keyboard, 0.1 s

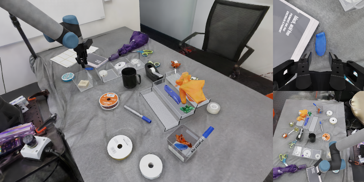R -383 562 902, 0 100 0, -10 0 -100, 38. Camera 604, -4 68 74, 100 6 0

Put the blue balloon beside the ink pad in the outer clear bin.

> f2
